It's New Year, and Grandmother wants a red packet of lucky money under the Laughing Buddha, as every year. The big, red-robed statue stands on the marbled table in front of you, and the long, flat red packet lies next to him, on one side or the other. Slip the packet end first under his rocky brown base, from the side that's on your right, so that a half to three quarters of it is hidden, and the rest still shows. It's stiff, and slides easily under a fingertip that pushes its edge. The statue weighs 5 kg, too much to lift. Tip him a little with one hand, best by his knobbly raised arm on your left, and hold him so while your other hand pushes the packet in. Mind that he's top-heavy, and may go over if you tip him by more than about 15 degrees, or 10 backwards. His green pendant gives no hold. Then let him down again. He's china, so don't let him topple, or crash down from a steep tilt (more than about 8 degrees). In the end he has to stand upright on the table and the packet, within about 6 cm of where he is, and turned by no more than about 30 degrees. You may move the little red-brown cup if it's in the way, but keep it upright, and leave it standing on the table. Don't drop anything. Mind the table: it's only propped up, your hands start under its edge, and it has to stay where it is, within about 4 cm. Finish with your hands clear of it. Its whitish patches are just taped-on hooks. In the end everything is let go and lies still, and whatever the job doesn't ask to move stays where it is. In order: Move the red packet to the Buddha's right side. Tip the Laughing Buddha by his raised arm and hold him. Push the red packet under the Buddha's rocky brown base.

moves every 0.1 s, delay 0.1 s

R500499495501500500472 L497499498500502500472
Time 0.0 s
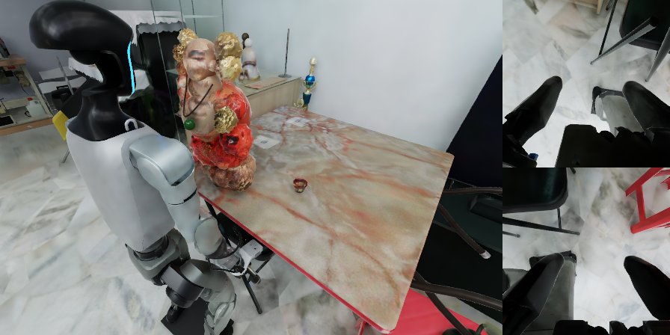C535 R497688359535590526568495427078e468603338 L410690428520587546587505452078e397605389

R499499489501500500472 L495498496501505501472
R500496478503501498484 L490494494502511502484
R500494469505501497500 L487491492503517503500
R504483458508500495500 L479486488505525504500
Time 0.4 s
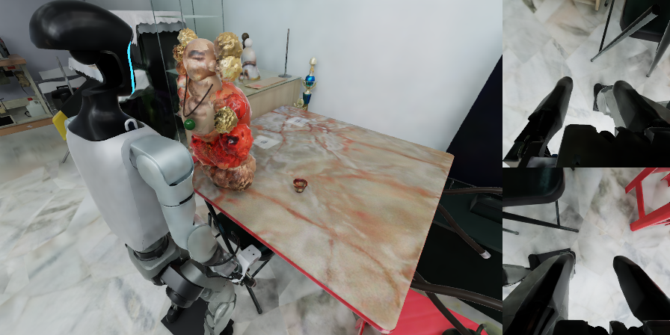C535 R495688350535590527568496427051e464602331 L405689423522587544583507444051e391605383

R507474449510500494500 L476483485506531504500
R516454457513497491500 L478476485510534504500
R521441465514495489500 L484470487513534503500
R527430475515493488500 L491463490516533501500
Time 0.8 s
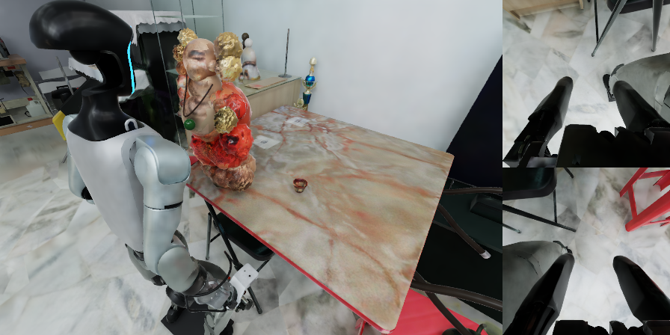C535 R495676332539584539571500429051e456597314 L394683417532585541557517419051e378601375

R528426480514492488500 L494458493518532500500
R528423485513492488500 L499454495520531498500
R527421487512491488500 L500451497522529497500
R527420495510489489500 L502450497523528497500
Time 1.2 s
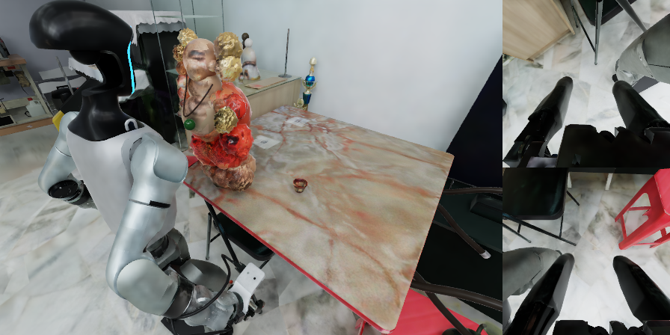C535 R502652325542572555578502438051e451586300 L391668414547576545525537410051e367593370

R526418500509488490500 L504448497524527496500
R521420512508484492500 L504447498524526496500
R517421522507480493500 L504447499525525496500
R507432534510473495500 L506447500526524495500
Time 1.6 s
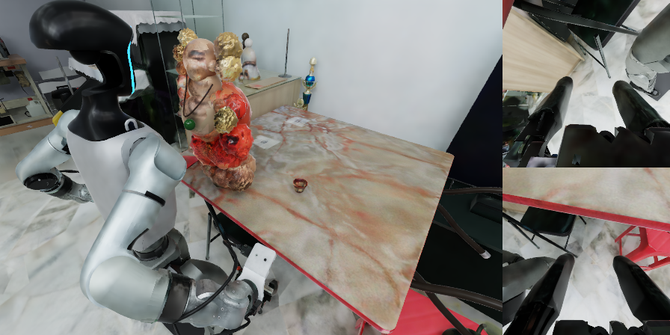C535 R508626328535564569589500455051e453576293 L392651413564560547500561421051e360584369

R497441541513469496500 L507447500527523495500
R490457540515469497500 L509450501526520495500
R487467536515471497500 L510453502525518495500
R488477528512476498500 L509461503521515495500
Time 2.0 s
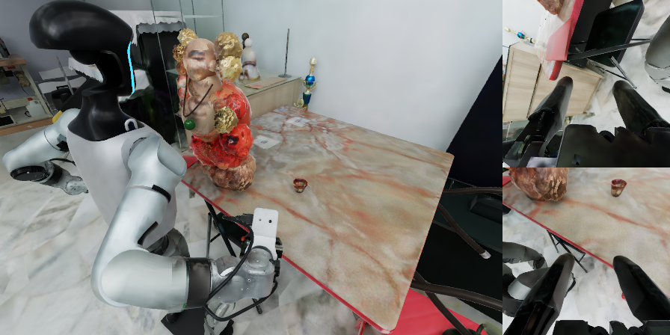C535 R505611343505549587600502493051e460572291 L395633414579541545488583445051e356578369

R489483521509481499500 L507468502517512497500
R494487514507487499500 L503478501512508498500
R497490509505492499500 L501484502509505499500
R501493502502497499500 L498491503505503501500
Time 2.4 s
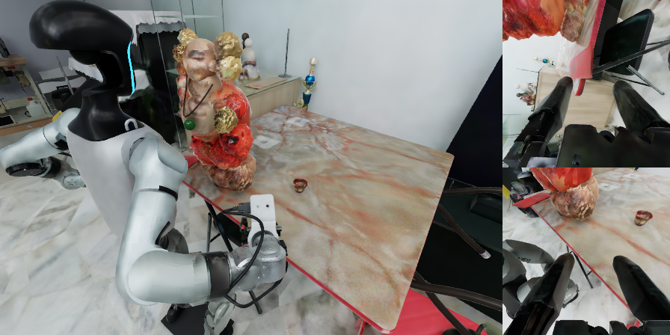C535 R501608350487541590599502513051e465574293 L398625414586530541487591461051e355576370

R502494500 L497495502503501501500
R504494499 L497497501
R504494499 L496498501
R504494499 L497498501
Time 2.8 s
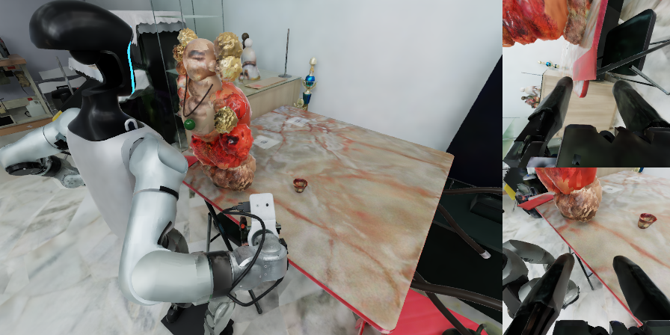C535 R500608350486541590599502514051e466574293 L398624414587529541487592463051e355575370

R504494499 L496499501
R504495499 L497499501
R503497499 L498499501
R501498499
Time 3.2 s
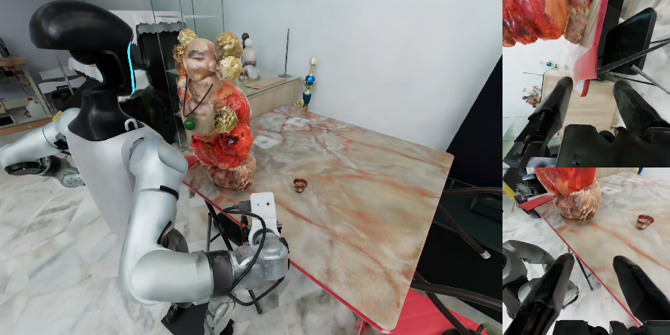C535 R501606350487541590599501514051e466574293 L397624414586530541486592463051e355575370

R501499500
hold
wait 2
L503502502503500499500
L505505503506500498500
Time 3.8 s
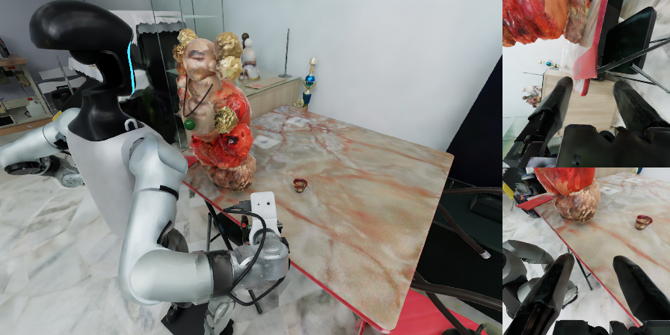C535 R501606349487541590599501514051e466574293 L397624415586529542486592464051e356577370

L512511506514501495500
L517517506519501493500
L523520507522502492500
L526521507521502493500
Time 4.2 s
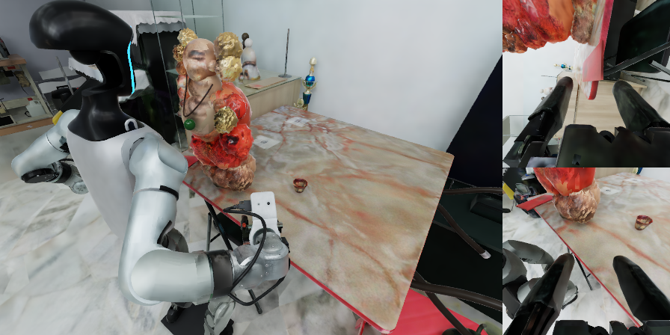C535 R501606349487541590599501514051e466574293 L403627420588510547496599486051e360585372

L528516508514502496500
L529512508507502499500
L526507506
L523505506
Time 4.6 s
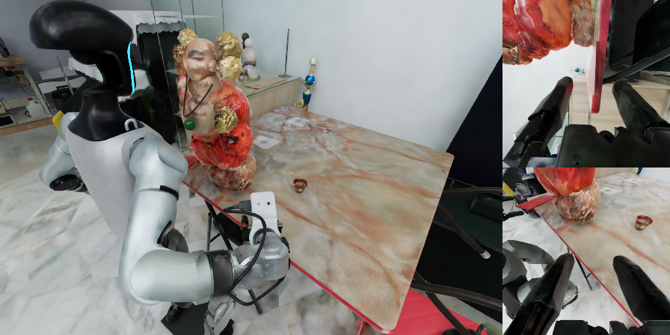C535 R501606350487541590599501514051e466574293 L413631424588501547500600499051e367593376

L517503504
L514500503
L510499501
L507498501
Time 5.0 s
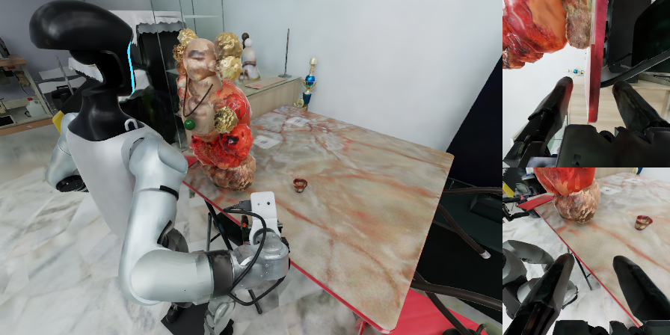C535 R501606350487541590599501514051e466574293 L416632425589502546498600499051e369595377

L506498500
L506498500
L505498500
L505498500
L504498500
L503499500
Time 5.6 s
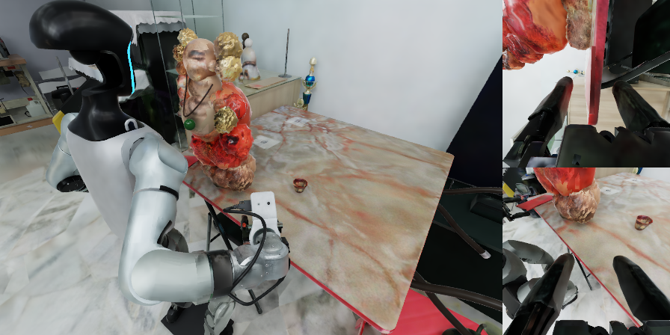C535 R501606350487541590599501514051e466574293 L417632425589501546499600499051e369595377

hold
hold
hold
hold
L500500500500500500460
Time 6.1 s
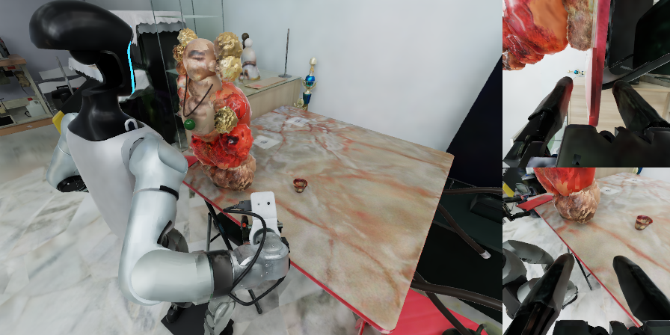C535 R501606350487541590599501514051e466574293 L417632425589501546499600499051e369595377

L500500500500500500460
L500500500500500500464
L500500500500500500483
hold
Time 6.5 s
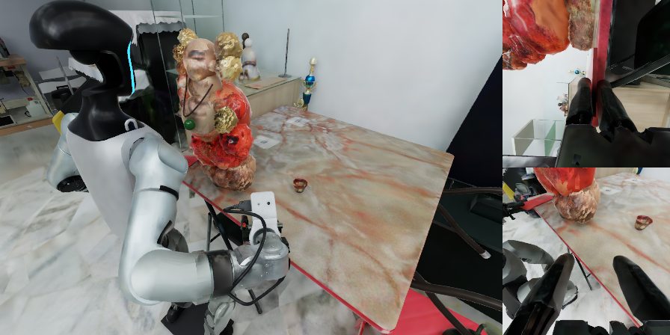C535 R501606350487541590599501514051e466574293 L418631425589500546500600500005e369595377

hold
L499501499
hold
L498498499
L496495498
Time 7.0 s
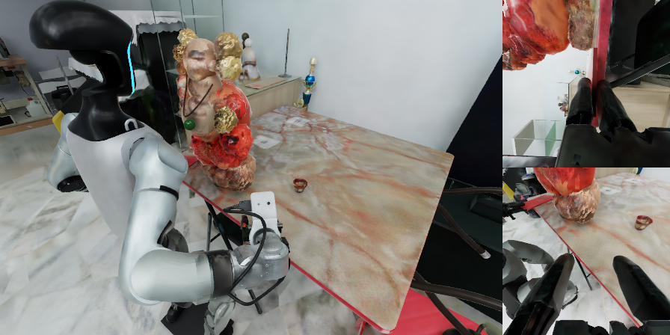C535 R501606350487541590599501514051e466574293 L418631425589500546500600500005e368595377

L491488496498501499496
L487481495498501499496e483483497
L488480497498501498496e484484498
L494482499500501497496
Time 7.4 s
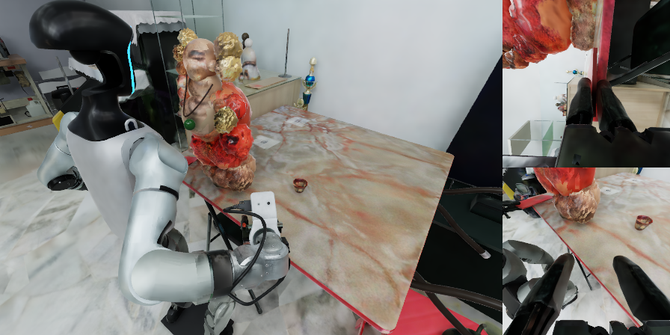C535 R501606350487541590599501514051e466574293 L413627423590503544499600496005e365591375

L498488501500500497496
L498493502
L499495502
L499496502
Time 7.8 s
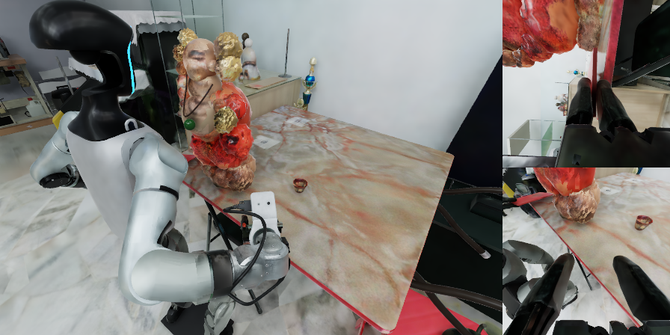C535 R501606350487541590599501514051e466574293 L413626422590503544500600495005e363590375

L499495502
L498496502
L499497502
L499498501
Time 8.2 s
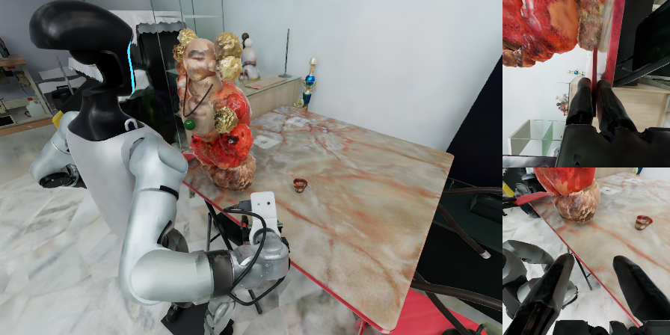C535 R501606350487541590599501514051e466574293 L413625423590502544500600496005e363589375

hold
hold
hold
hold
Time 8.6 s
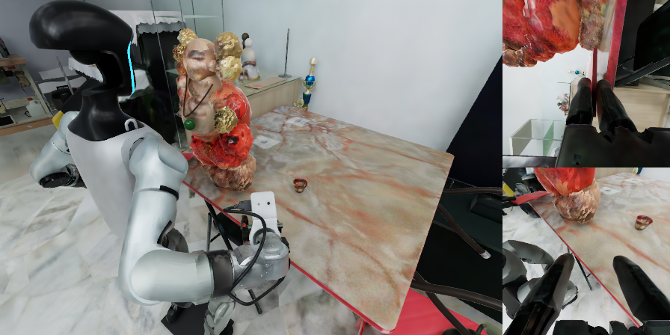C535 R501606350487541590599501514051e466574293 L413625423590501544501600496005e362589374

hold
L498497497498501500496
L496495494496502501496
L492487486490505503496
L489481481486507505496
L488474475481510505496
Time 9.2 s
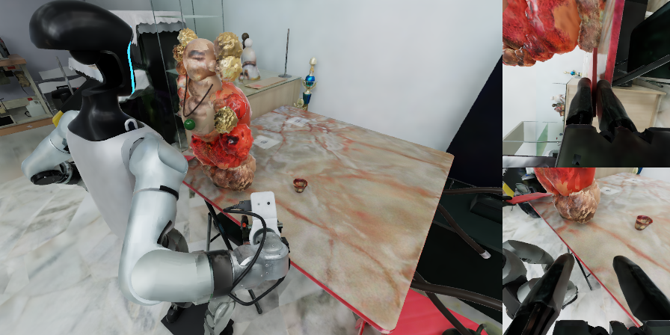C535 R501606350487541590599501514051e466574293 L409622418591511540495599485005e359582374

L488469473479511504496
L492470473477512503496
L497471475477512501496
L504474479477511499496
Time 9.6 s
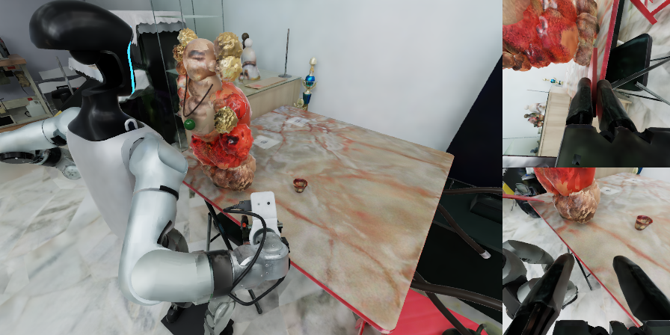C535 R501606350487541590599501514051e466574293 L404613408594526520484590460005e353567376

L508477480476511498496
L513481483475511497496
L516485485474510497496
L518491486473509498496
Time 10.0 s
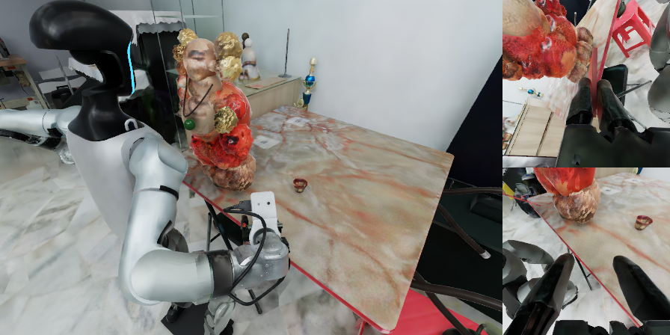C535 R501606350487541590599501514051e466574293 L409605401596526494476574437005e354558387

L520495487473509499496
R497501502500497500500 L521501488472508500496
R494502503500494499500 L521506489471507501496
R485505508498487498500 L522511487469507503496
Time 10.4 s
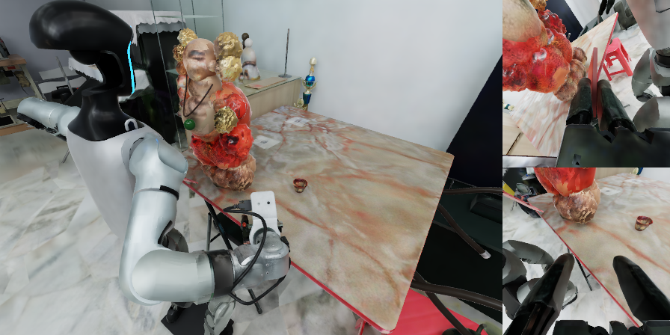C535 R500606351483540590598500518051e467574293 L420604399595519474468555423005e359561399

R479508511496481497500 L523514484467508504496
R472510516495475497500 L527517481467510505496
R468511518495471497500 L532519481469511505496
R465513518495469496500e527498510 L535523480473512506496
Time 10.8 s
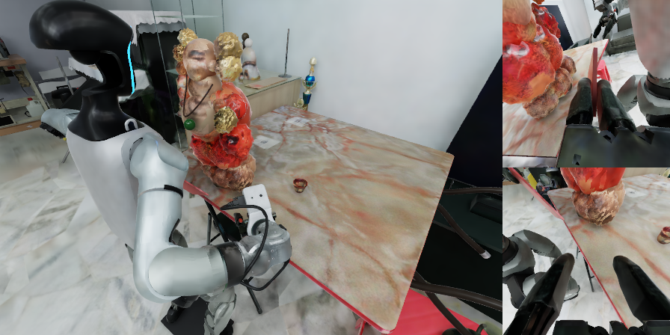C535 R493608356463545582591498542051e472575295 L430607395591509459458530414005e364571404

R464514518494469496500e529497512 L535523480477513506496
R462516519495470497500 L530521482482512505496
R462517521495473497500 L526518485486510505496
R462521520495479498500 L517514490491507504496
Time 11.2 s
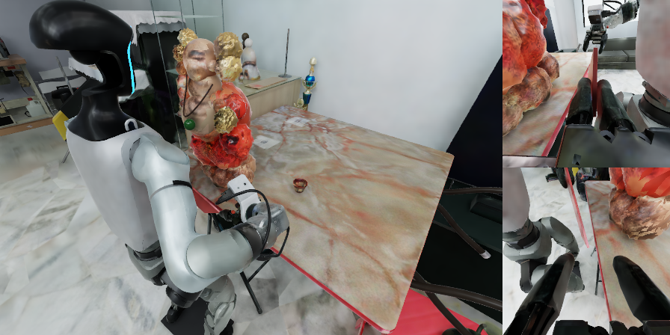C535 R481612364439551561569496572051e481576300 L442613389584500446446508416005e371582407

R463523519495484499500 L511509493495505502496
R467523517497491500500 L505505496498504501496
R471522515498496500500 L503502497
R477518512 L501500498
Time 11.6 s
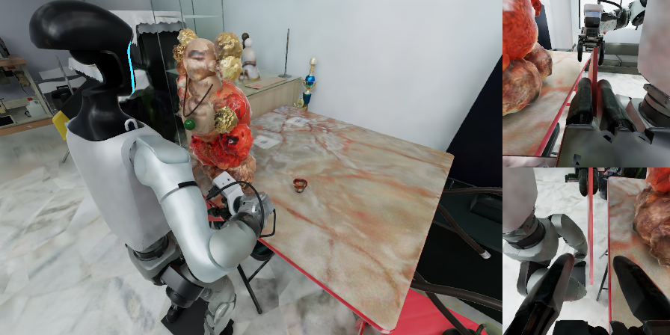C535 R470619370432554550559498581051e484581306 L445615388582499443443503418005e375586407

R481515511 L501499497
R487510507 L501499497
R490507505 L501499497
R494503503 L501499498
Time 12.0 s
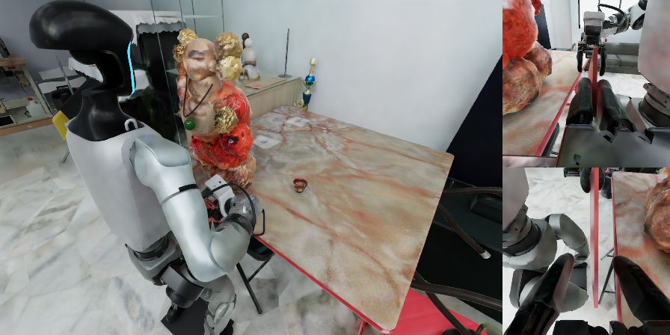C535 R466623373432554550559499581051e483584308 L445615387582500442442503418005e375586408

R495501503 L500499498
R497500502
R497500502
R497500502
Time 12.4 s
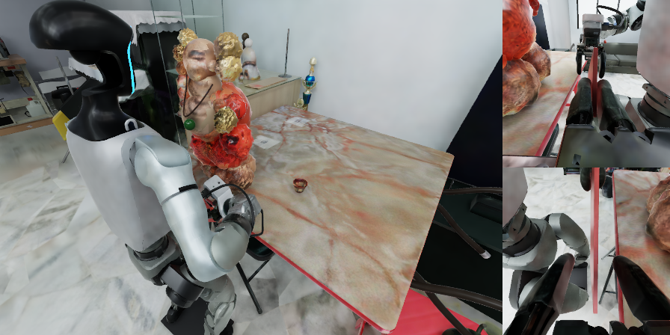C535 R465624373432555550559499581051e483585308 L445615387581499442442503419005e375586408

R497499502
R498500501
hold
hold
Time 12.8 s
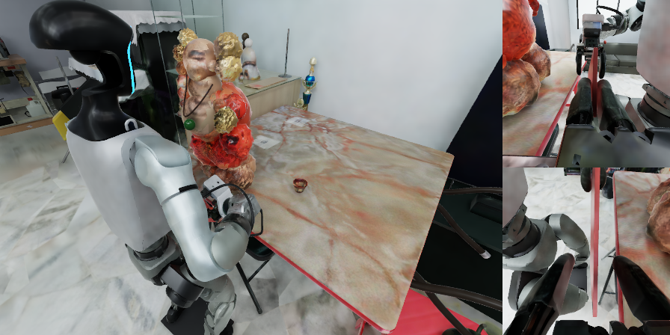C535 R465624373432554549558498581051e483585308 L445615387581499442442503419005e375586408

hold
hold
R500500500500500500460
R500500500500500500460
R500500500500500500464
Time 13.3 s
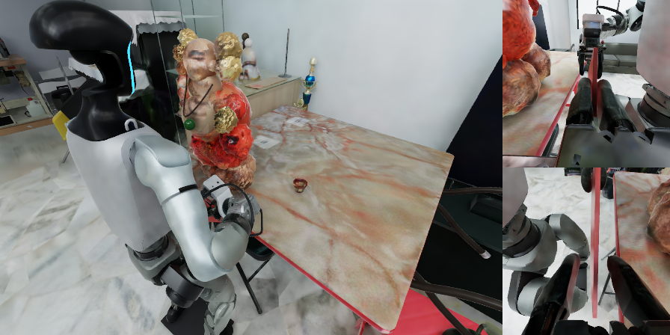C535 R464624373432554549558498582017e483585308 L445615387581499442442503419005e375586408

R500500500500500500483
hold
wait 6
L501500500500499500540
L501500500500499500540
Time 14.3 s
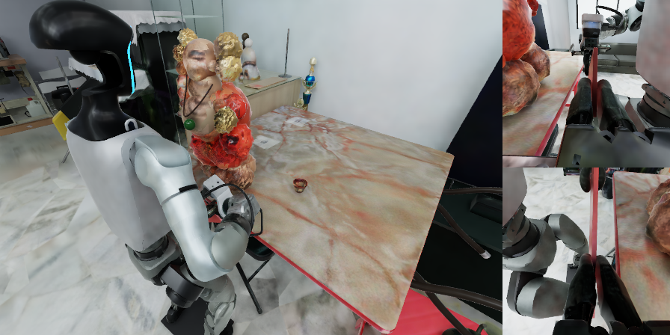C535 R465624373432554550558498582004e483585308 L445615387581499442442503419014e375586408

L496500503499498501540
R500499500 L491500507497497502536
R503498498500500499496 L482497518494492503522
R507496495499500498496 L475494528491487503509
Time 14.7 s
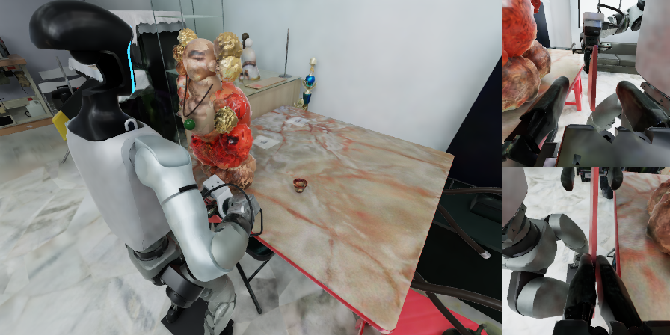C535 R465624373432555549558498582005e483583307 L441615390584500446446497416069e372583407

R516490488498501494496 L467492538488482505500
R524485483498502492496 L464489545486479505500
R531479479497502489496 L466483550484478502500
R536476478498502487496 L470477552482479499500
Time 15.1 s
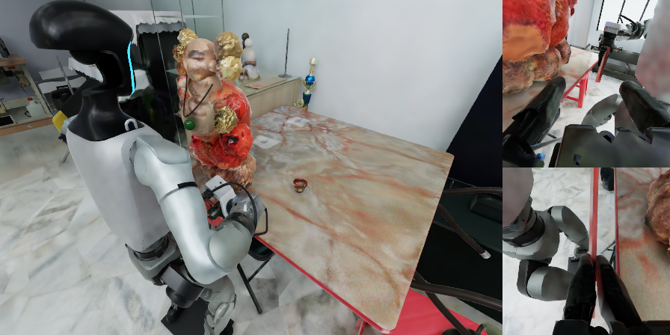C535 R471620367438562547559497581005e484578304 L429612402593499463464481409069e367577405

R540475477499503485496 L475472553480479497500
R544476479500503483496 L477470555479479496500
R548478482502504480496 L481466553479480493500
R552481484502505478496 L483464554479481492500
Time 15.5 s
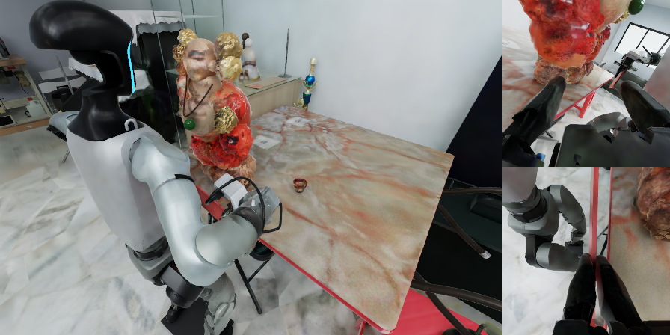C535 R485613358452574547560489579005e483569298 L421602420599489488485459410069e362570403

R555486487504507475496 L486458551482483492500
R558490488504508472496 L490450552487485491500
R558494496507510472496 L497442547494488492500
R557497502509511472496 L502437540498491492500
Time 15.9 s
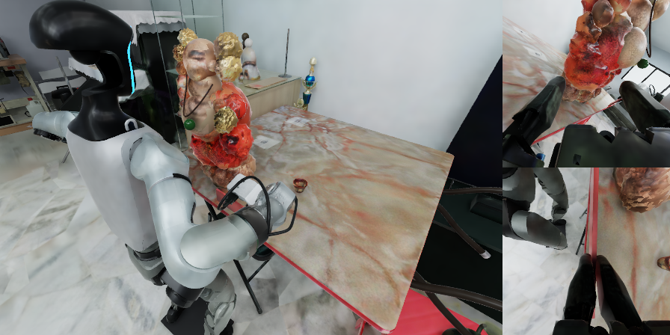C535 R505610355483581556560463571005e481569297 L416587437597481512498441420069e358566398

R552502512512512474496 L508434528506495494500
R548505519514512475496 L512433519512497495500
R539510527515512479496 L515435509521498498500
R534513529515511481496 L518435504528499499500
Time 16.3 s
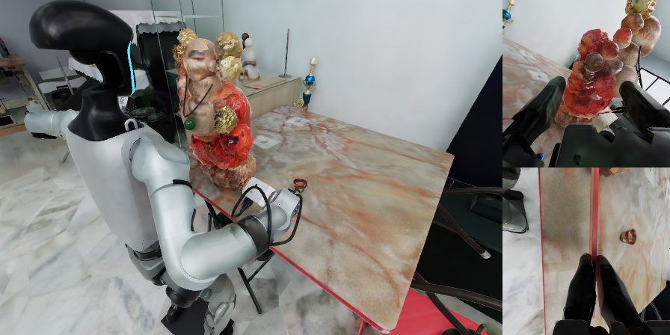C535 R518611363510571570555437556005e480575300 L420569442596476513498449414069e357564396

R528516527513510485496 L517444498533499500500e502505503
R524517524511509487496 L515454496534498501500e503511505
R516520517506506491496 L511467495528498502500
R510522512503504493496 L509477496522498503500
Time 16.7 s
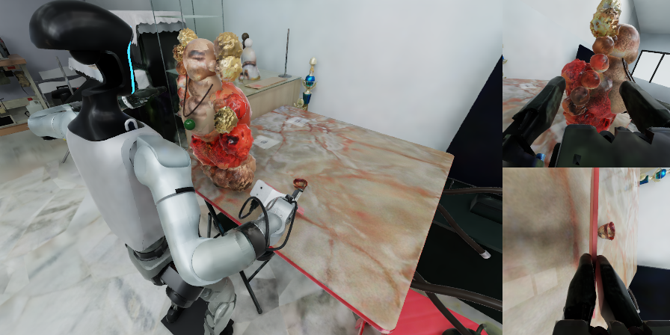C535 R526616373527556579549422539005e480584306 L426553441596474503498483401069e358565398

R505520507500502496496 L505482499516498501500
R502518505 L503485500513498500500
R502512502 L500490501507498500500e502506502
R502508501 L499492501504499499500e502507501
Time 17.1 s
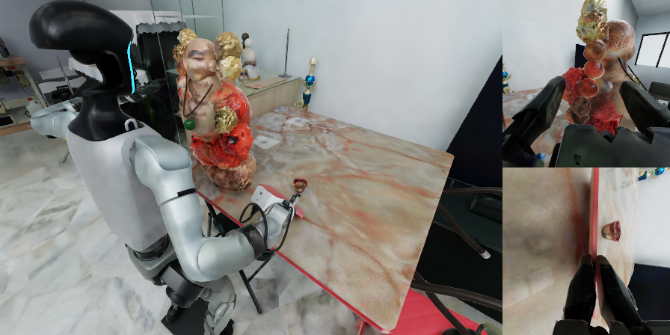C535 R526622376530554579547420537005e480588309 L428549440597475500499498400069e358565399

R502505499 L499495501
R501504498 L499498502
R501504497 L498498503
R501504497 L498497503
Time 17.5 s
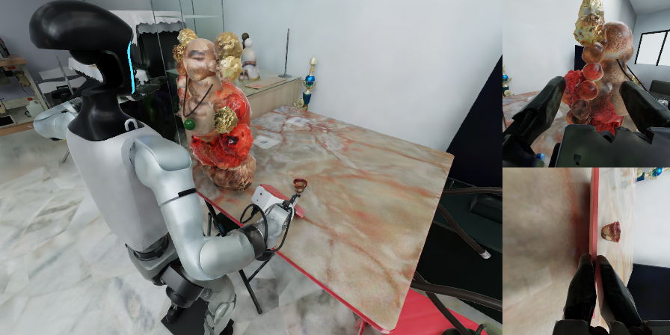C535 R527622377530553579546419536004e480588310 L428548439597474499499498400069e359566399

R501504497 L498497502
R500504497 L498498502
R501503498 L499498501
R500502498
R500502498
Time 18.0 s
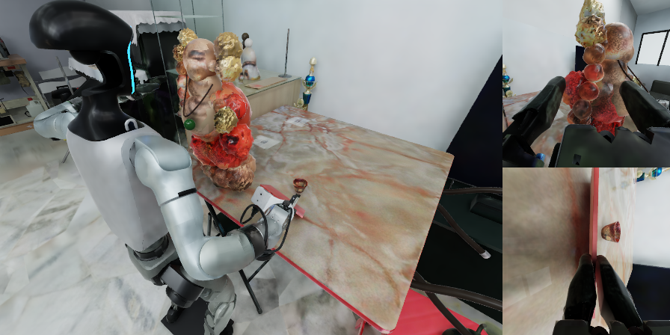C535 R527622377530553579546419537004e480588309 L428548440597474500499499400069e359566399

R500502498
R500502498
R500502498
hold
R501501499500501501540
R501501500500501501540
R501495503503500499530
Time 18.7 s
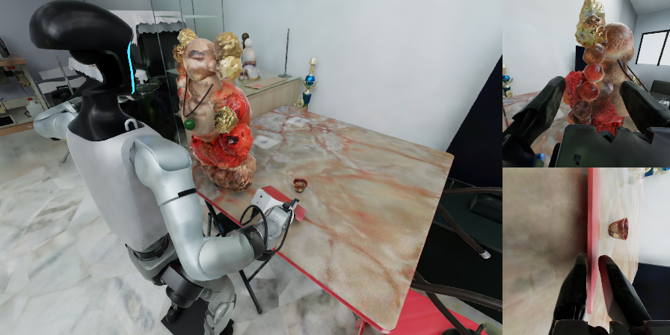C535 R526626374530558576549422540035e480588309 L428548440597474500499499400069e359566399

R500492505503499498510
R499495504501499500500
R498498502500499502500
R496502499498499505500
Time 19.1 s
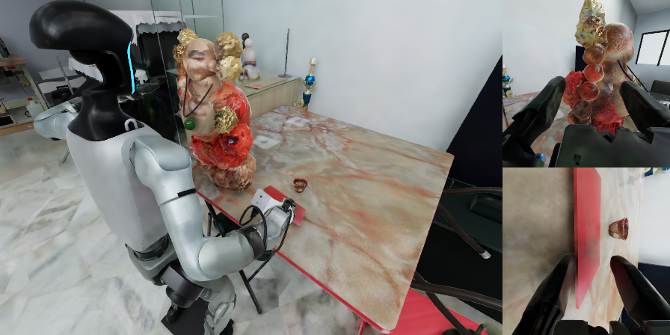C535 R526626375529558576550423540044e480588309 L428548440597474500499499400069e359567399

R494502498497499506500 Le501507500
R492502495495500507500 Le501507500
R490500494494500508500
R490498495494499508500 L500503500
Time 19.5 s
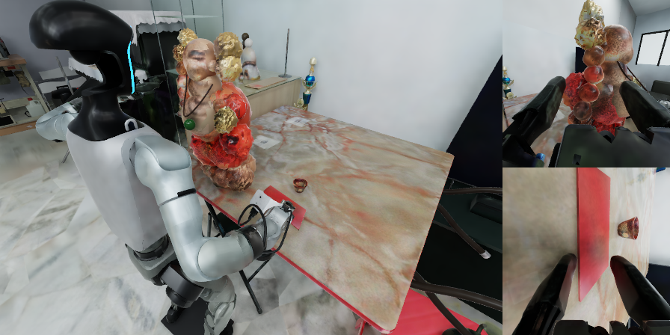C535 R523627373524564573555429544044e480587308 L428548440597474500500499400069e359568399

R491498494494499508500
R493492494496499505500 L505499500500502500500
R495486494498500502500 L509498500500504500500
R505480492489498500500 L520499500500509500500
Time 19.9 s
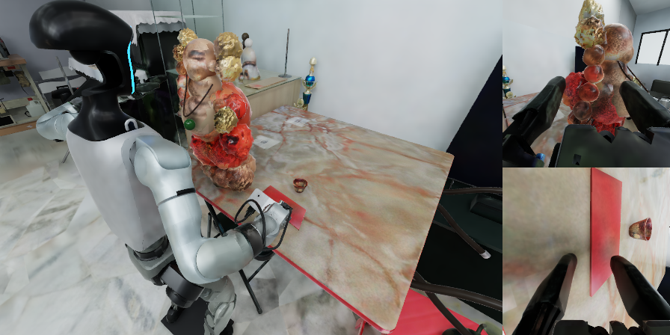C535 R520626369519571568560437549044e482585307 L429547440597474498498500400069e361567402

R514477490480495499500 L528498500499512500500
R521481491474494500500 L535498500498514500500
R522488493473495501500 L536503500496514502500e529507530
R522499495471496502500 L535506499495512503500e529511526
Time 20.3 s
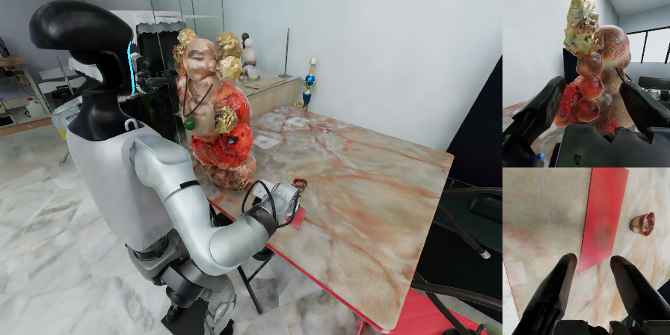C535 R526619367515587547554453569044e490579311 L440541439594471481481505402069e367566410

R522505495470496502500 L534508497495510505500
R523508496469496502500 L528506496497508505500
R523510494468496501500 L523503496498506503500
R521510492472497500500 L516503497499504502500
